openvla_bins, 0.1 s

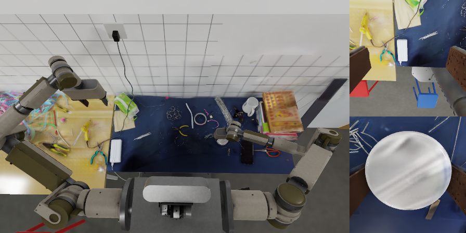R 318 151 1253, 1 37 93, 100 0 -1, 77. L -368 -63 882, 2 36 93, 100 -4 -1, 84. Camera 1260, -1 -37 -93

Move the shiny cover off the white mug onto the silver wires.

128 129 129 128 128 128 215 128 128 128 128 128 128 255
